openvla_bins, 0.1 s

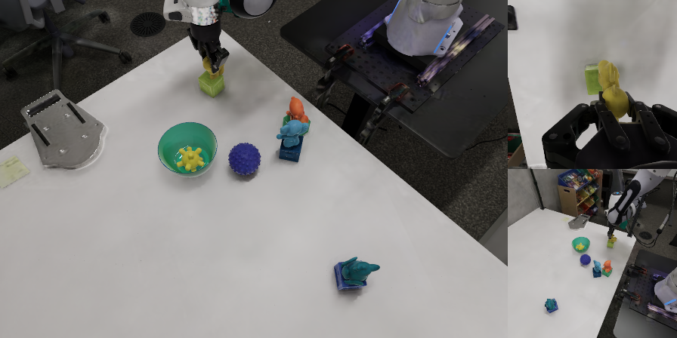R -118 -287 928, -2 43 90, 70 65 -30, 33. Camera 826, -1 -44 -90

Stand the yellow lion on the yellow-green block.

127 127 130 128 128 128 1
